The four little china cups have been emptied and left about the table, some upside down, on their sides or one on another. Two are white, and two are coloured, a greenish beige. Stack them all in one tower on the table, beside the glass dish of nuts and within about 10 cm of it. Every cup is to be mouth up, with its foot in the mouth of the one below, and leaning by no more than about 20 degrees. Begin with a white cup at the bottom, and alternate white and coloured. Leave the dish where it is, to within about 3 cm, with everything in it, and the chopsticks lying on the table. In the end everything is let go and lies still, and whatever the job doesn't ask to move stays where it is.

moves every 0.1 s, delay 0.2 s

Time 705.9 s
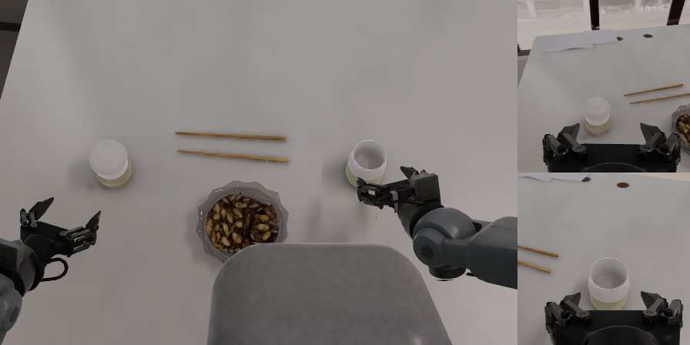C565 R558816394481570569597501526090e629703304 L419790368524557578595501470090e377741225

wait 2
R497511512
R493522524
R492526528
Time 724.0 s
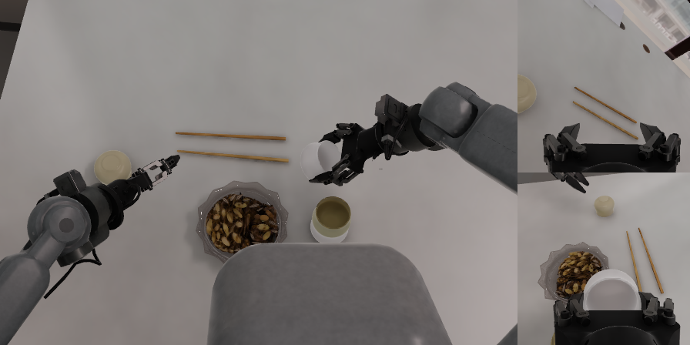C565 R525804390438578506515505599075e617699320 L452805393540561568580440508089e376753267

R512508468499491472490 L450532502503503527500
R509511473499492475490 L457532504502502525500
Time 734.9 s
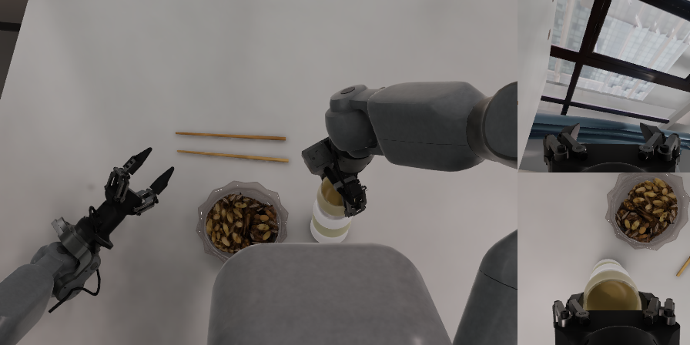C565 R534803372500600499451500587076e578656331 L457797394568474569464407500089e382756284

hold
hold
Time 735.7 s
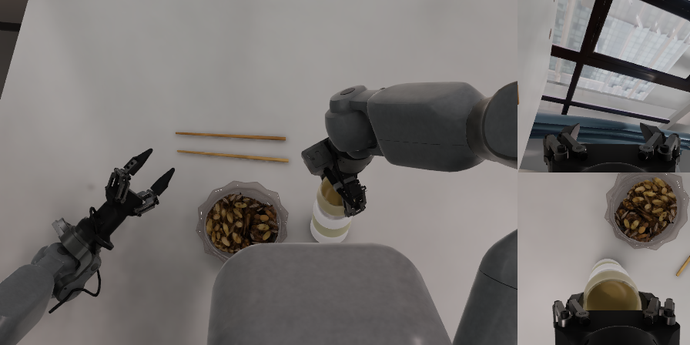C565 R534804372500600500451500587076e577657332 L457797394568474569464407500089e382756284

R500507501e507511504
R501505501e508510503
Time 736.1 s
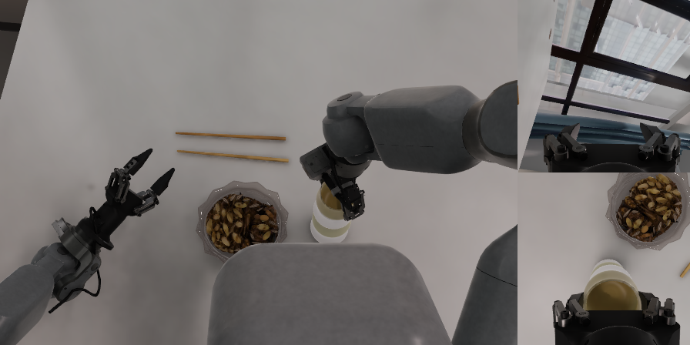C565 R534807372500600500451501587076e578660333 L457797394568474569464407500089e382756284

R499500501500499500512
R500500501500500500505
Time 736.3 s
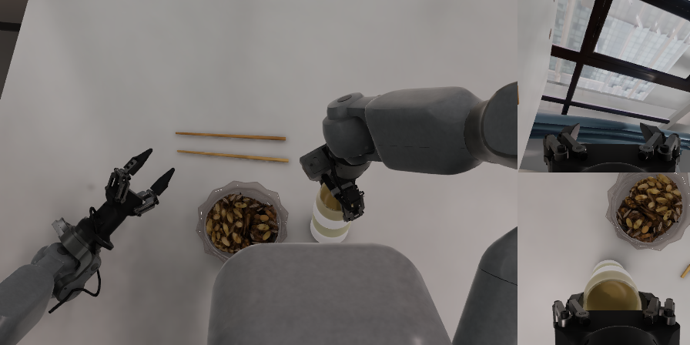C565 R534807372500600500451501587084e579661333 L457797394568474569464407500089e382756284

hold
hold
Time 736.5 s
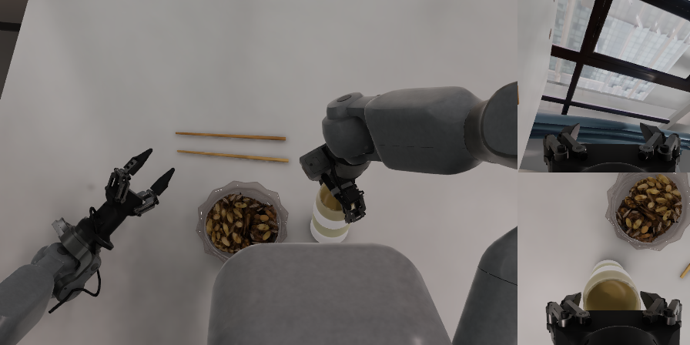C565 R534807372501600500451500587088e579661333 L457797394568474569464407500089e382756284

hold
R500487500
R500474500
R499460502
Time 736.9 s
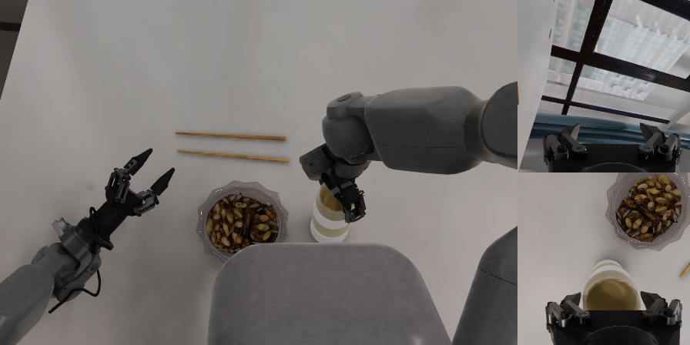C565 R534807372501600499451501587089e579660333 L457797394568474569464407500089e382756284

R498455502
R498459503e511482481
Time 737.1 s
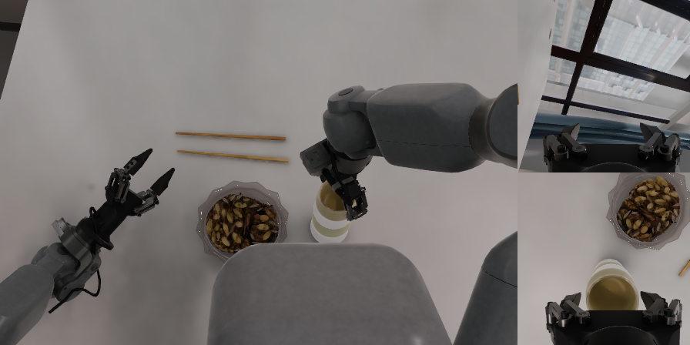C565 R534799372501600499451502587089e580656330 L457797394568474569464407500089e382756284

R499466503e511487484
R500474501
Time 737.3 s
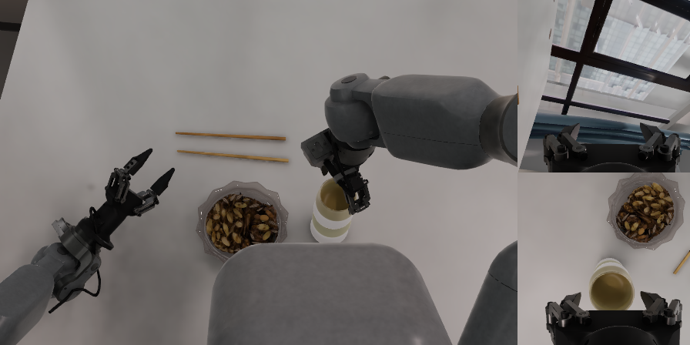C565 R534793372501600499451502587089e581653327 L457797394568474569464407500089e382756284

R500477501
R499483500
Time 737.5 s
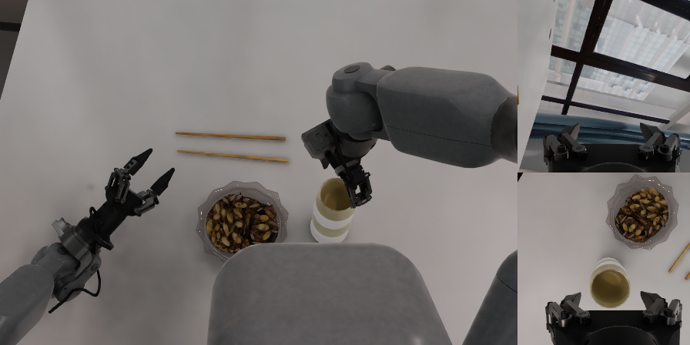C565 R534786372501600499451501587089e583650324 L457797394568474569464407500089e382756284

R499488501
R499494500
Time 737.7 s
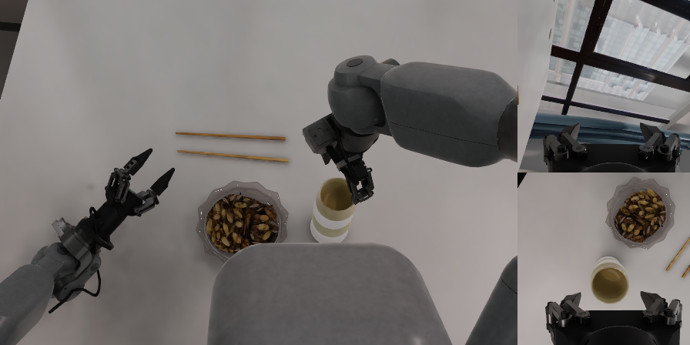C565 R534783373501600500451501587089e584648322 L457797394568474569464407500089e382756284

R499498500
hold
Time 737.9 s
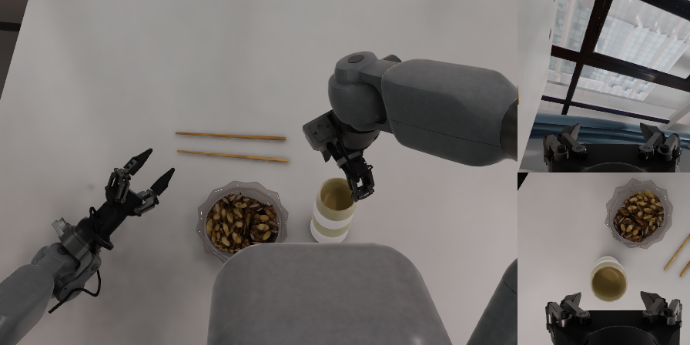C565 R534782373501600500451501587089e584648321 L457797394568474569464407500089e382756284

hold
hold
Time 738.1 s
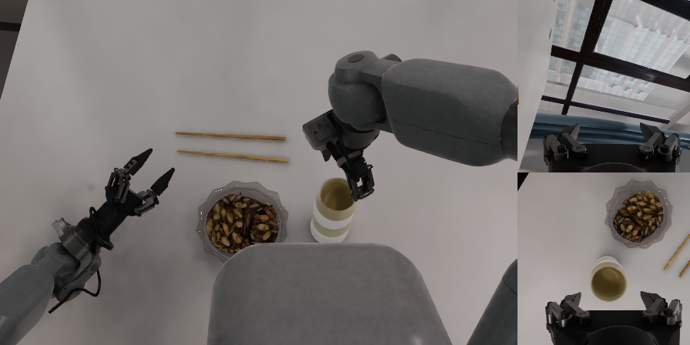C565 R534781373501600500451501587089e584648321 L457797394568474569464407500089e382756284

hold
hold
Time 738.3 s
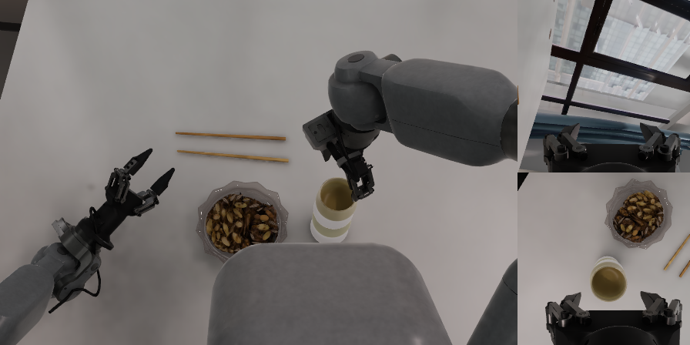C565 R534781373501600500451501587089e584648321 L457797394568474569464407500089e382756284

hold
hold
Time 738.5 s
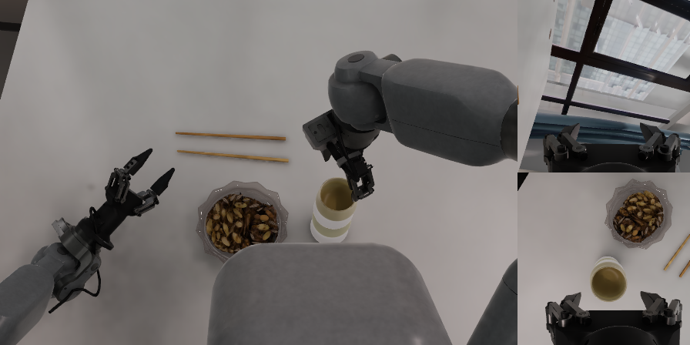C565 R534781373501600500451501587089e584648321 L457797394568474569464407500089e382756284

hold
hold
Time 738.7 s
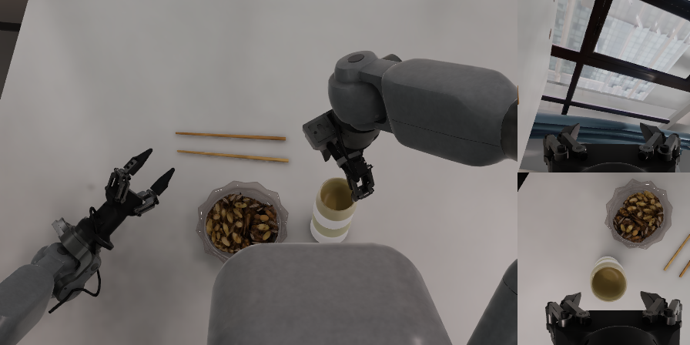C565 R534781372501600500451501587089e584647321 L457797394568474569464407500089e382756284

hold
hold
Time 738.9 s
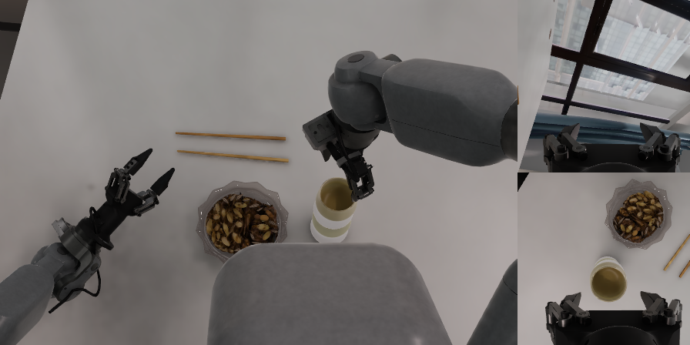C565 R534781372501600500451501587089e584647321 L457797394568474569464407500089e382756284

hold
hold
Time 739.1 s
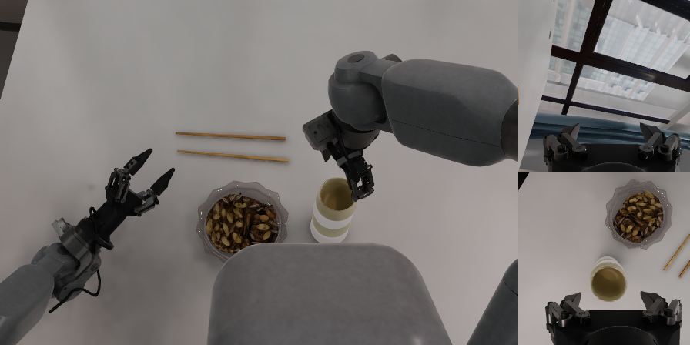C565 R534781372501600500451501587089e584647321 L457797394568474569464407500089e382756284

done
